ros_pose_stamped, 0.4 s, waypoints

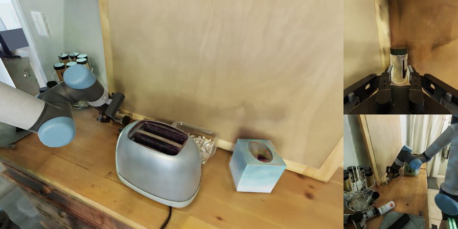R 515 -72 60, 52 11 -84, -85 -2 -53, 30. Camera 35 -561 526, 75 34 -57, 44 -90 5
pose: {position: {x: 0.5154, y: -0.0725, z: 0.0602}, orientation: {x: -0.698, y: 0.659, z: -0.158, w: 0.231}}
gripper: {position: 0.0302}

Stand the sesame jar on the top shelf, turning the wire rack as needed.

pose: {position: {x: 0.5211, y: -0.0822, z: 0.0711}, orientation: {x: -0.719, y: 0.657, z: 0.033, w: 0.223}}
gripper: {position: 0.0511}
